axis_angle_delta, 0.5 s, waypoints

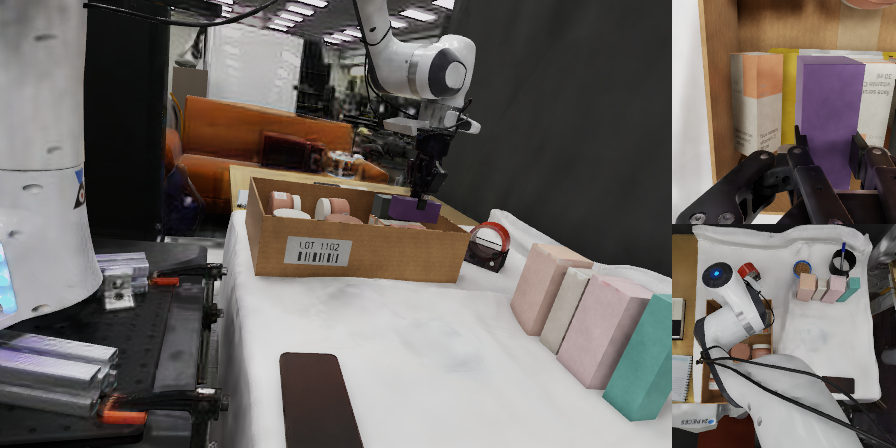R 632 317 155, -2 -2 -100, -3 100 -2, 33. Camera 183 -450 347, 31 90 -31, 95 -27 19

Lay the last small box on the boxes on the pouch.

position: 1.4 4.8 -2.4; rotation: -0.95 -0.22 -0.21 4.4; gripper: 0.0
